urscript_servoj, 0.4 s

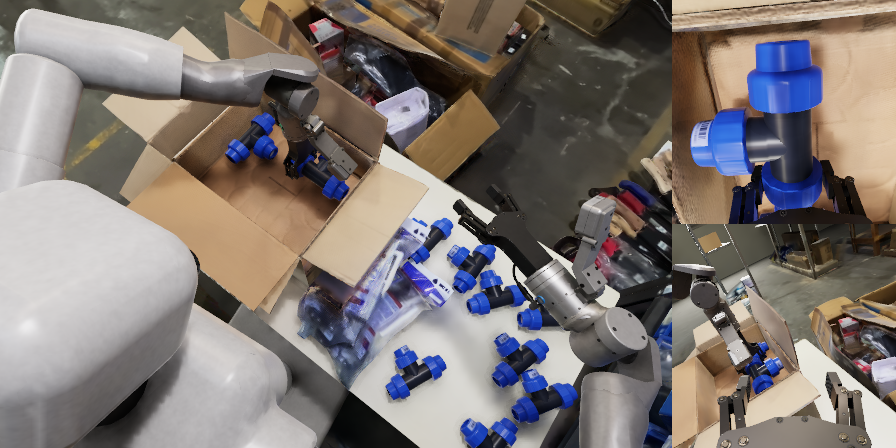R joints 60 86 -78 -97 92 1 51, 446 -236 467, 46 88 -11, 82 -47 -32, 72. L joints -99 24 117 -84 -35 44 -58, 453 109 250, 1 -1 -100, -99 13 -1, 55. Camera 108 -176 1058, 30 18 -94, 50 -86 0
servoj([1.0472, 1.5063, -1.3680, -1.6870, 1.6121, 0.0165, 0.8870]) # right
rq_move(2) # right
servoj([-1.7342, 0.4243, 2.0500, -1.4641, -0.6101, 0.7603, -1.0149]) # left
rq_move(62) # left

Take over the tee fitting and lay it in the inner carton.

servoj([0.9766, 1.5018, -1.4585, -1.6770, 1.7453, 0.0990, 0.5283]) # right
rq_move(1) # right
rq_move(206) # left
